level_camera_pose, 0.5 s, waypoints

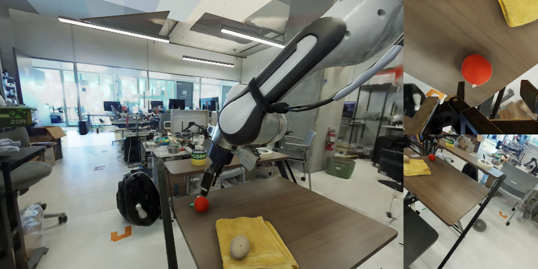R 29 271 506, -26 95 15, -40 3 -92, 70. Camera 372, 0 17 99, 100 -3 0
R507568377474595515460503408070

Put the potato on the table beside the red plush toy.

R519564354480598498523503403070
